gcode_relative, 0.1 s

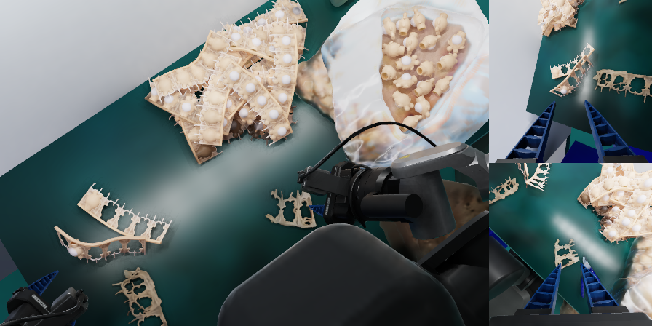R 212 -218 115, 38 30 -87, 67 -74 3, 37. L 345 260 139, 41 -54 -73, -90 -15 -40, 54. Camera 139 7 1182, 19 -14 -97, -58 -81 0

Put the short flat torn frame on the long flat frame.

T1 G91 G1 X-8.3 Y0.1 Z-8.9 A-1.3 B1.5 C2.9 S36.3
T2 G91 G1 X-10.1 Y-6.4 Z-2.8 A3.3 B-0.5 C-6.4 S37.3
